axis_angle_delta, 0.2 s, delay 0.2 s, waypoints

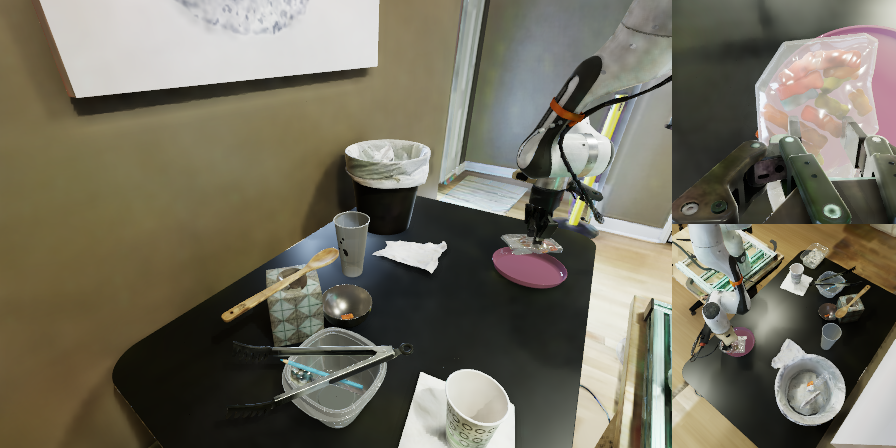R 341 -382 74, -1 1 -100, -58 81 2, 36. Camera 224 581 567, 60 -65 -47, -75 -66 -3

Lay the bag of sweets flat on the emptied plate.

position: -1.0 2.8 1.1; rotation: -0.76 -0.64 -0.13 0.5; gripper: 0.0
